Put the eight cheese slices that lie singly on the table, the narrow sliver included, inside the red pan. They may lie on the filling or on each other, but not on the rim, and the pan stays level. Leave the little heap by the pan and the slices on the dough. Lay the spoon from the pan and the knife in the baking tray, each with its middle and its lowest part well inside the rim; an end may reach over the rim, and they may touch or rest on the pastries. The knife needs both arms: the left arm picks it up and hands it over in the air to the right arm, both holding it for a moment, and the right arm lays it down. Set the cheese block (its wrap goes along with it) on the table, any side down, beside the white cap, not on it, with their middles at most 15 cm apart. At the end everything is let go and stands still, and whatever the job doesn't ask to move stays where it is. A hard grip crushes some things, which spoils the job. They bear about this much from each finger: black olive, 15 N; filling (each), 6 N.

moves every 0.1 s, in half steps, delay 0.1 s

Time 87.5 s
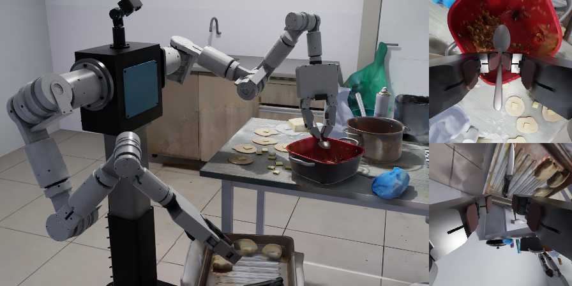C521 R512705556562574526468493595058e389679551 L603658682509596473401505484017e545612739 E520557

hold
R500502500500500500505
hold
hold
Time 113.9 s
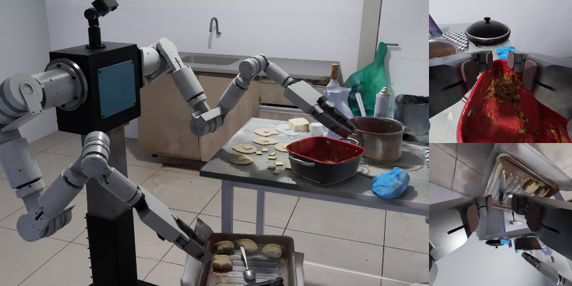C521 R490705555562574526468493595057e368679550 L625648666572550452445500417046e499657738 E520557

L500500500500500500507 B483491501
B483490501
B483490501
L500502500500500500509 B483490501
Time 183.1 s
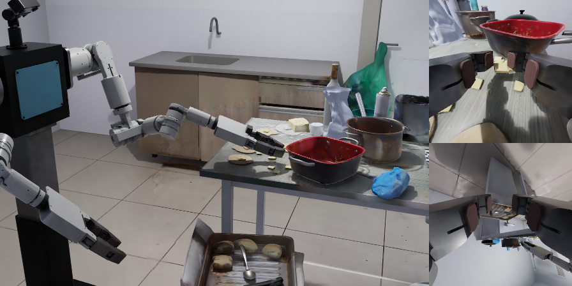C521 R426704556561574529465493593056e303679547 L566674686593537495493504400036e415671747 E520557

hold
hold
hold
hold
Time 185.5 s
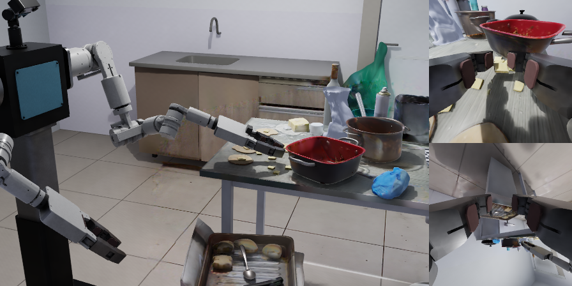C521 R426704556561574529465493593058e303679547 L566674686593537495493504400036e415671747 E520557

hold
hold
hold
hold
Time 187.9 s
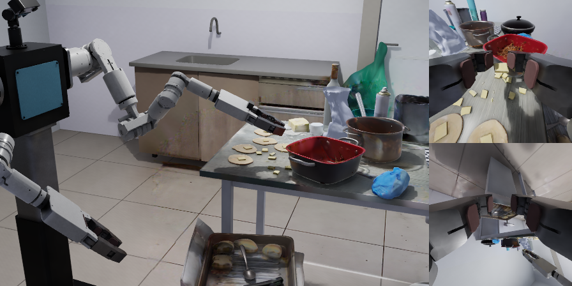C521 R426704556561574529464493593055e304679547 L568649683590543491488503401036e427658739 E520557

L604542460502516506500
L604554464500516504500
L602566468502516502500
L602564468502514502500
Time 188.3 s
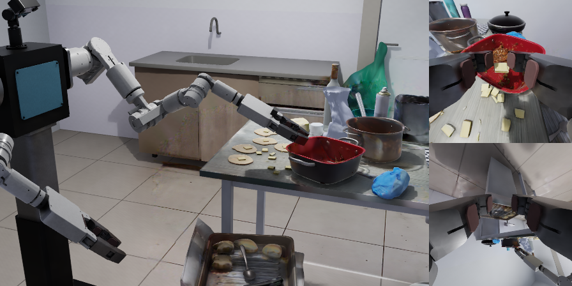C521 R426704556561574529465493593058e303679547 L589658671586546479475503403036e437647739 E520557

L590556470500512502500
L579546475500512502500
L557534483500508502500
L540520492500504502500
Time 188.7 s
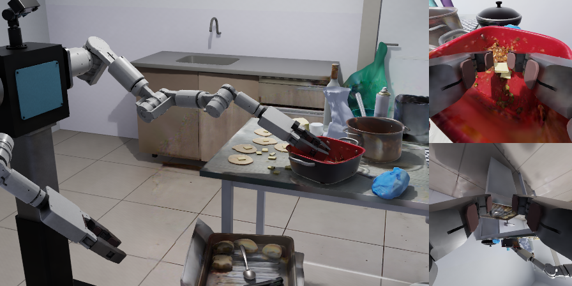C521 R426704556561574529465493593057e303679547 L606670665583548471466502406036e445635739 E520557

L518508493
L504500498
hold
hold
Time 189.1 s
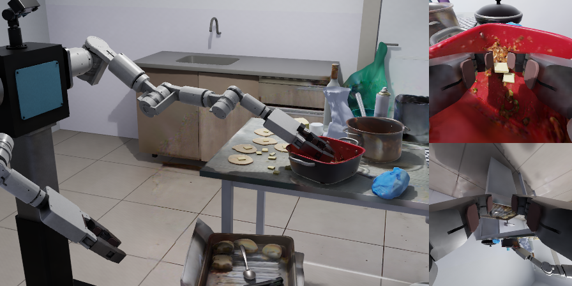C521 R426704556561574529465493593054e303679547 L610672665582548470465502406036e447629737 E520557

R500500500500500500506
hold
hold
R500500500500500500505
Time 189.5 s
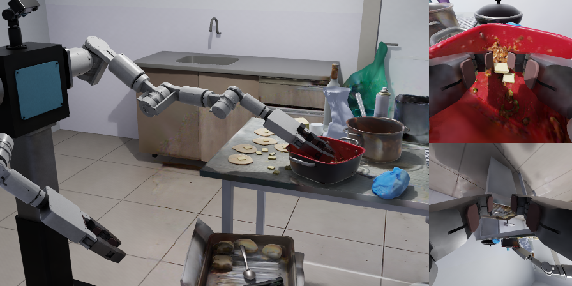C521 R426704556561574529465493593056e303679547 L610672665582548470465502406036e447629737 E520557

hold
hold
R500502500500500500505
hold
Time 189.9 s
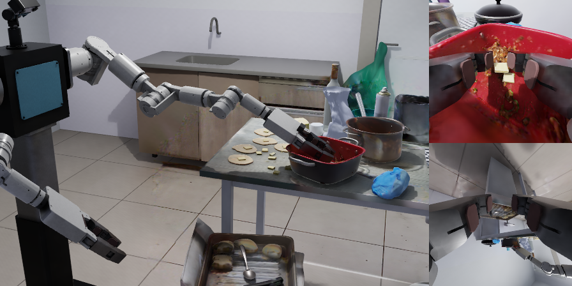C521 R426704556561574529465493593058e303679547 L610672665582548470465502406036e447629737 E520557

hold
R500500500500500500505
hold
hold
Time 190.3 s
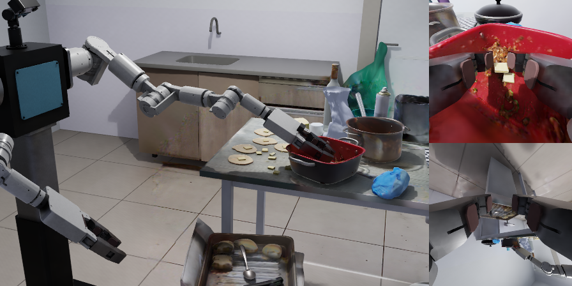C521 R426704556561574529465493593056e303679547 L610672665582548470465502406036e447629737 E520557

hold
hold
hold
hold
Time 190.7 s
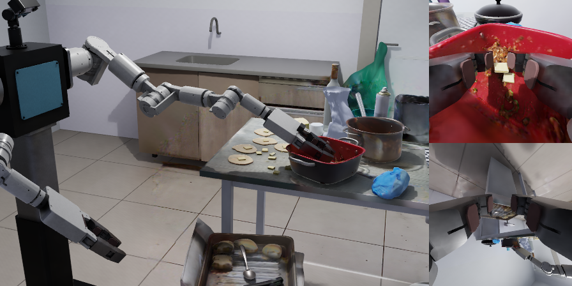C521 R426704556561574529465493593054e303679547 L610672665582548470465502406036e447629737 E520557

hold
hold
hold
hold
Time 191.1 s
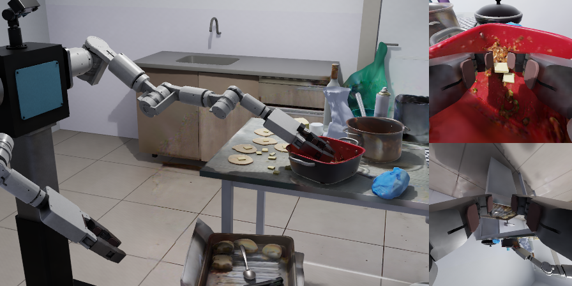C521 R426704556561574529465493593057e303679547 L610672665582548470465502406036e447629737 E520557

hold
hold
R500502500500500500505
hold
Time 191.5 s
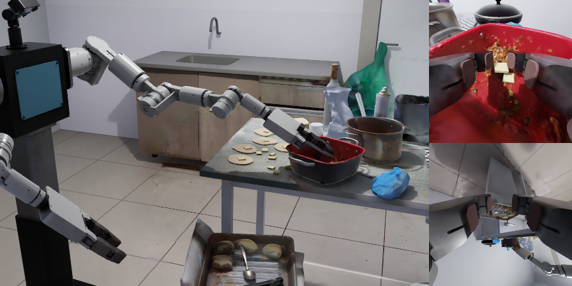C521 R426704556561574529465493593057e303679547 L610672665582548470465502406036e447629737 E520557

hold
R500500500500500500506
hold
hold
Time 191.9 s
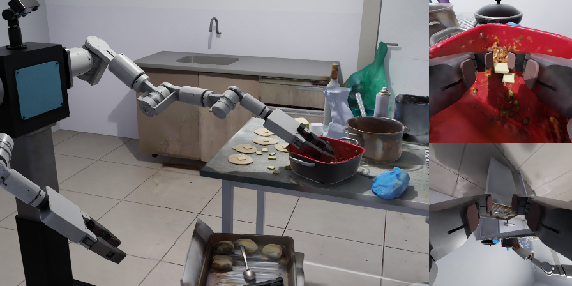C521 R426704556561574529465493593055e303679547 L610672665582548470465502406036e447629737 E520557

R500500500500500500505
hold
hold
R500502500500500500505
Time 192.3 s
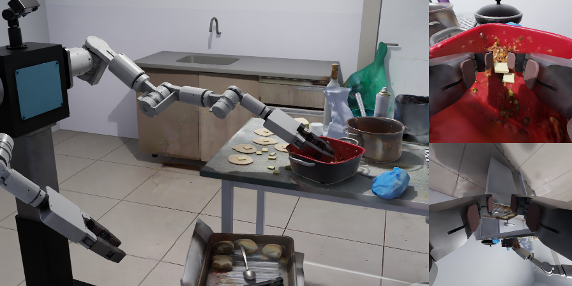C521 R426704556561574529465493593055e303679547 L610672665582548470465502406036e447629737 E520557

hold
hold
hold
hold
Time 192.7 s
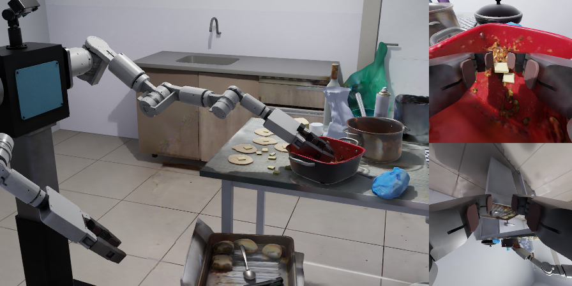C521 R426704556561574529465493593058e303679547 L610672665582548470465502406036e447629737 E520557

hold
hold
L500500500500500498516
L500500500500500500516
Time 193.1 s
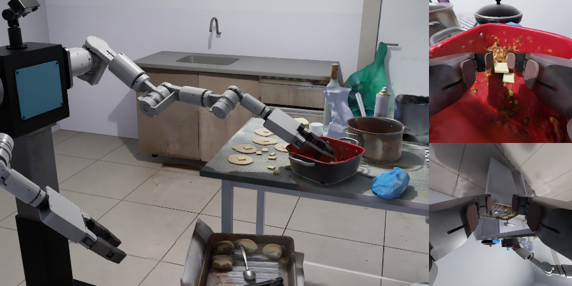C521 R426704556561574529465493593056e303679547 L610671665582548470465502406042e447629737 E520557

hold
L500500502502500500507
hold
hold
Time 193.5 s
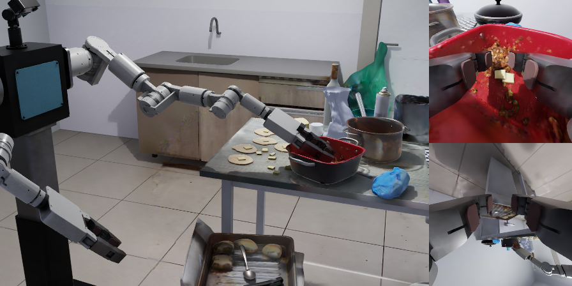C521 R426704556561574529465493593054e303679547 L610672665582548470465502406046e447628737 E520557

R498500500500500500505 L500502500500500500509
hold
hold
R500500500500500500506 L500500500500500500505
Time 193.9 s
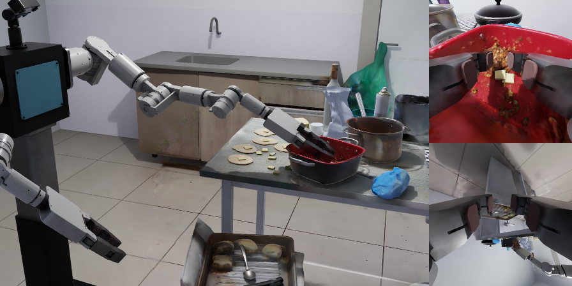C521 R426704556561574529465493593055e303679547 L610671665582548470465503406046e447628737 E520557

hold
hold
R500500500500500500506
L500502500500500500508
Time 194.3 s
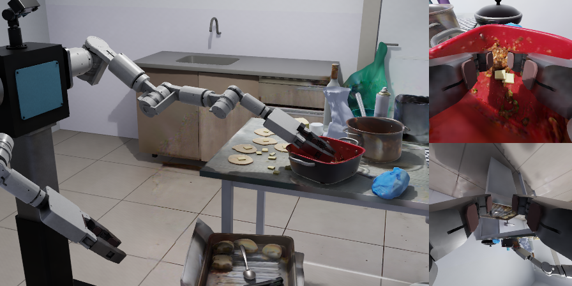C521 R426704556561574529465493593058e303679547 L610671665582548470465503406048e447628737 E520557

hold
R500500500500500500506
L500500500500500500508
hold
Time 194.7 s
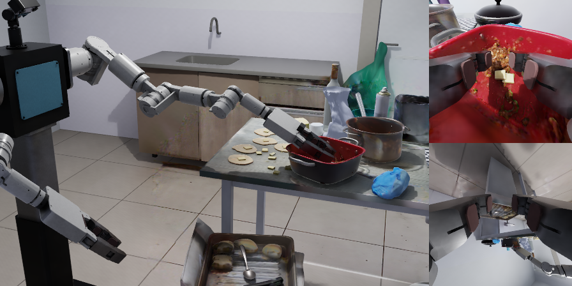C521 R426704556561574529465493593055e303679547 L610671665582548470465503406052e447628737 E520557

R500502500500500500506
L500500500500500500505
L500502502500500500505
R500500500500500500505 L500500500
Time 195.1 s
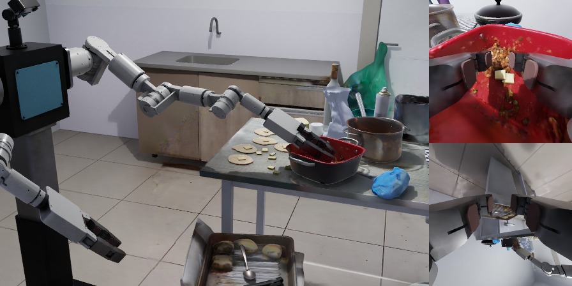C521 R426704556561574529465493593055e303679547 L610671665582548470465503406049e447628737 E520557

hold
L500500500500500500508
hold
hold
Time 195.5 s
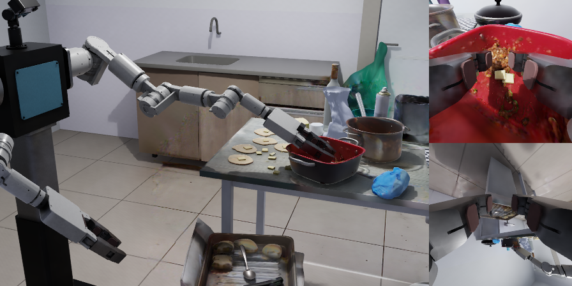C521 R426704556561574529465493593058e303679547 L610671664582548470465503406046e447628737 E520557

L500502500500500500509
hold
hold
L500500500500500500507
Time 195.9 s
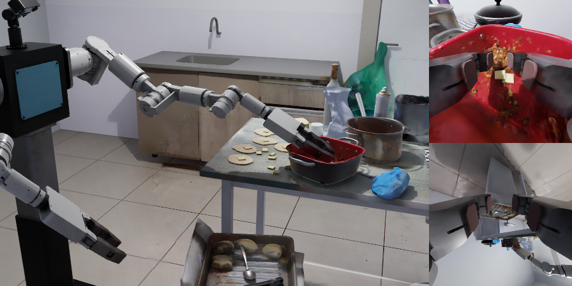C521 R426704556561574529465493593057e303679547 L610671664582548470465503406047e447628737 E520557

hold
R500500500500500500505
hold
L500500500500500500506
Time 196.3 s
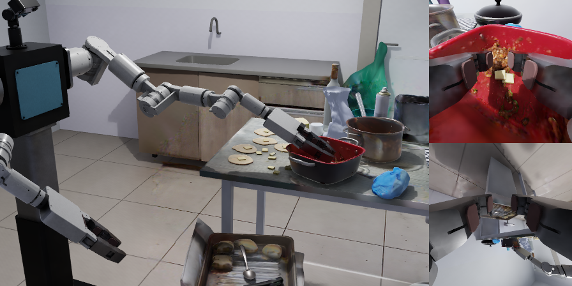C521 R426704556561574529465493593054e303679547 L610671664582548470465503406049e447628737 E520557

R500502500500500500505
hold
L500500500500500500508
R500500500500500500506
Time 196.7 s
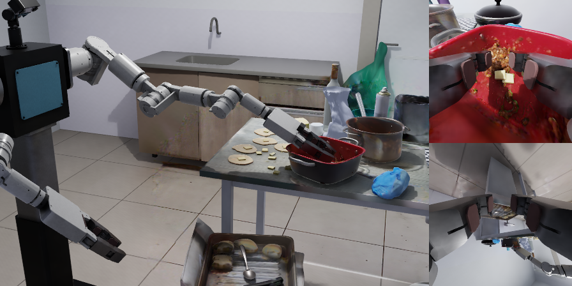C521 R426704556561574529465493593055e303679547 L610671664582548470465503406051e447628737 E520557

hold
L500502500500500500508
R500502500500500500506
hold
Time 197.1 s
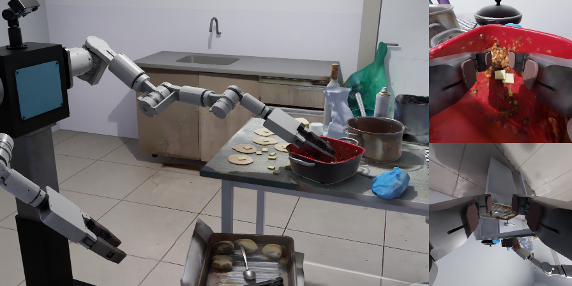C521 R426704556561574529465493593058e303679547 L610671664582548470465503406048e447629737 E520557

L488492503500502498505
R500500500500500500505 L476482507500502498505
L457470515498502498500
L441456520498504498500
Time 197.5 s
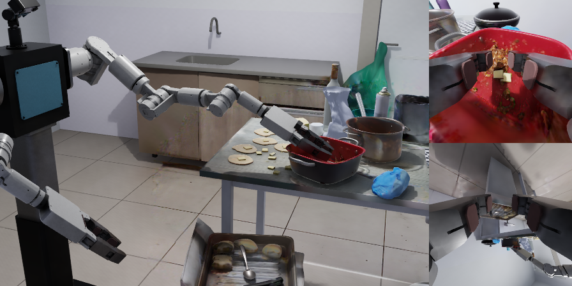C521 R426704556561574529465493593055e303679547 L606668664583547469463503407046e446634740 E520557

L427444523498506496508
L417438525498504494500
L408434528498504494500
L402432528498506494508
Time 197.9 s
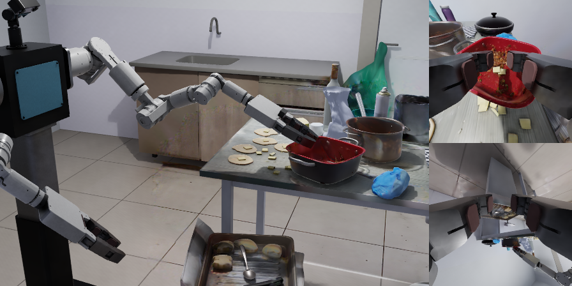C521 R425704555561574529465493593054e303679547 L590655668583544465460503408047e440647750 E520557

L400476529497506490500
L395522523495506488500
L409580516495504488500
L428610507493502486500
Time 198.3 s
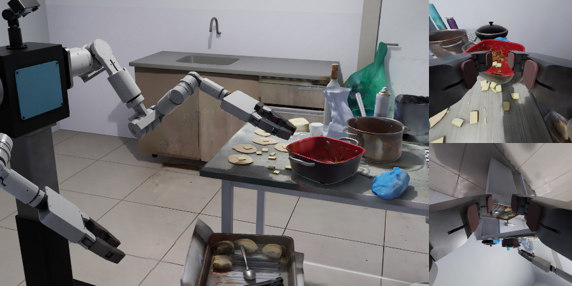C521 R425704555561574529465493593057e303679547 L570652673585536461457504410050e428662760 E520557

L440628506495502490500
L448622503495502492500
R500500500500500500506 L466584504496500494507e408544496
L476560502498500498500e437526490
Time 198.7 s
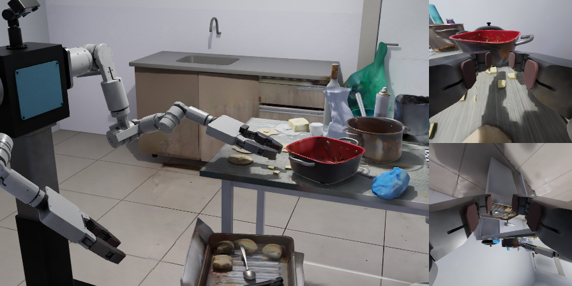C521 R426704555561574529465493593057e303679547 L559673674587527458456503410050e405678765 E520557

L490530501
R500500500500500500505 L498510500500500500509
hold
hold
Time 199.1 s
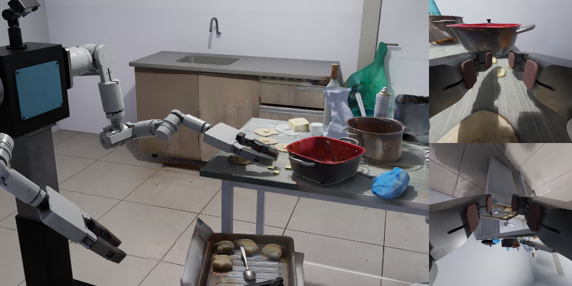C521 R426704556561574529465493593055e303679547 L557678675587526458456503410046e398681764 E520557

R500502500500500500506 L500502500500500500507
hold
hold
R500500500500500500505
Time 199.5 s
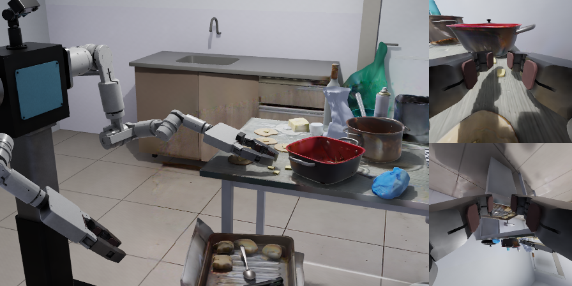C521 R426704556561574529465493593055e303679547 L557678675587526458456503410044e398681764 E520557

L500500500500500500506
hold
hold
L500500500500500500508
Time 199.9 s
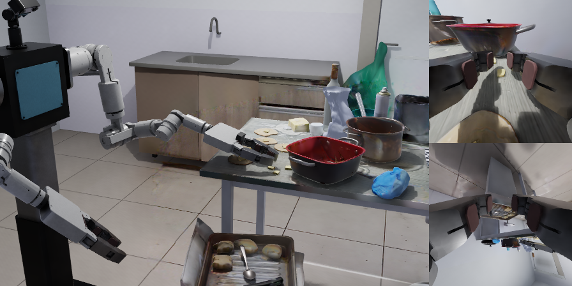C521 R426704556561574529465493593058e303679547 L557678675587526458456503410046e398681764 E520557

hold
hold
L500502500500500500508
hold
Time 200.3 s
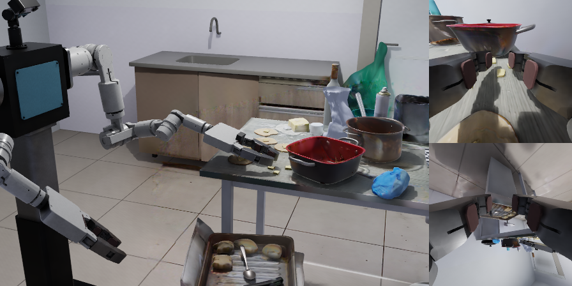C521 R426704556561574529465493593056e303679547 L557678675587526458456503410050e398681764 E520557

hold
L500500500500500500506
L500500500500500500505
hold
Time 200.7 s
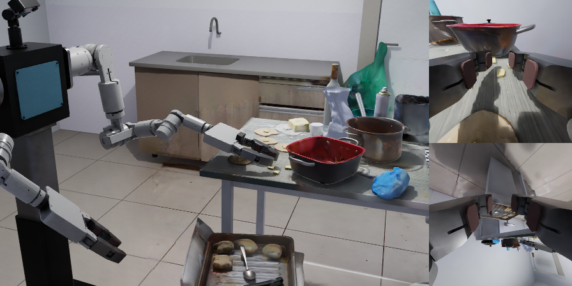C521 R426704556561574529465493593054e303679547 L557678675587526458456503410048e398681764 E520557

R500500500500500500506
L500500500500500500507
hold
R500502500500500500506
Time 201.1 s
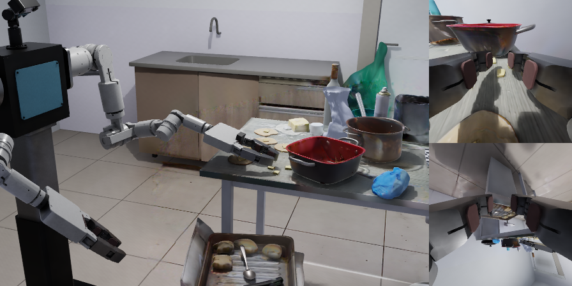C521 R426704556561574529465493593056e303679547 L557678675587526458456503410045e398681764 E520557

L500500500500500500508
hold
R500500500500500502505
L500500500500500500505
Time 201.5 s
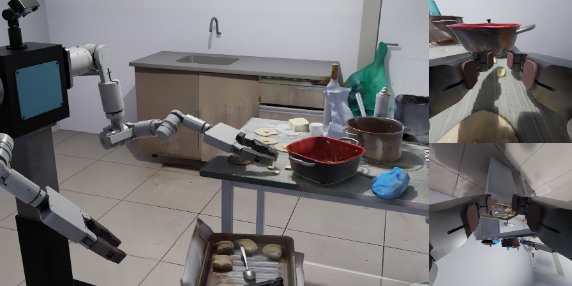C521 R426704556561574529465493593058e303679547 L557678675587526458456503410045e398681764 E520557

hold
hold
hold
L500500500500500500508
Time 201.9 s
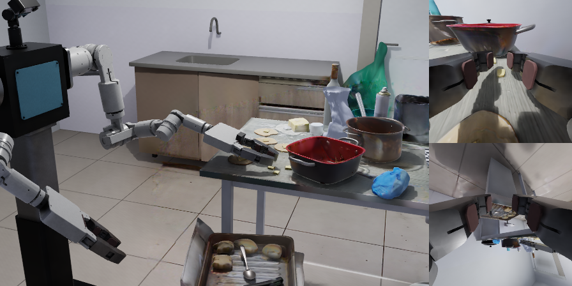C521 R426704556561574529465493593057e303679547 L557678675587526458456503410047e398681764 E520557

hold
hold
L500502500500500500508
hold
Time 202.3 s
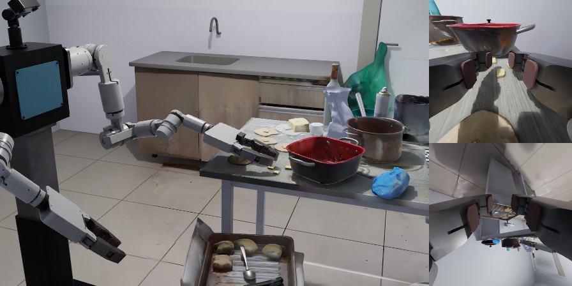C521 R426704556561574529465493593054e304679547 L557678675587526458456503410050e398681764 E520557

hold
L500500500500500500506
hold
R500500500500500500505
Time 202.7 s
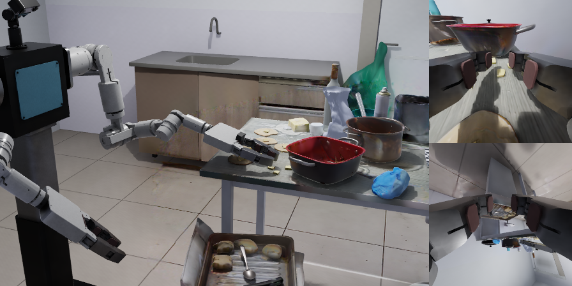C521 R426704556561574529465493593056e304679547 L557678675587526458456503410048e398681764 E520557

hold
L500500500500500500507
R500500500500500500506
hold
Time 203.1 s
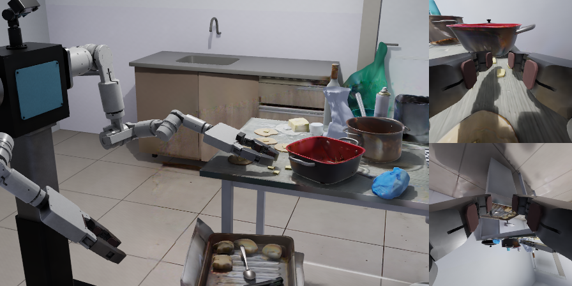C521 R426704556561574529465493593058e304679547 L557678675587526458456503410045e398681764 E520557

L500500500500500500508
R500502500500500500505
hold
L500502500500500500507
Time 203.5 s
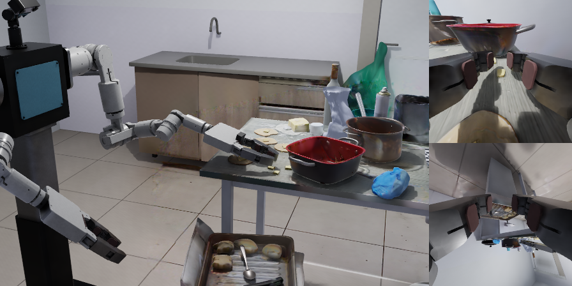C521 R426704556561574529465493593055e304679547 L557678675587526458456503410045e398681764 E520557

R500500500500500498505
L498506500
L498512500500498500500
L498518500500498500508
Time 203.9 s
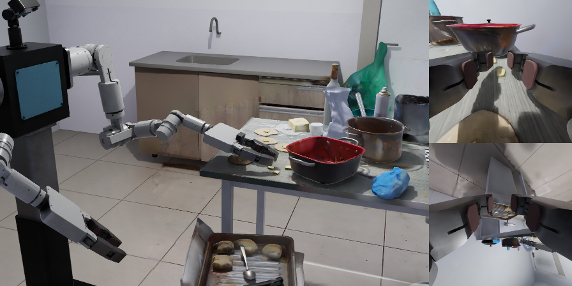C521 R426704556561574529465493593053e303679547 L557678675587526458456503410044e398681764 E520557

L498518498
L500518500
L500516500500498500508
R500500500500500500505 L500516500
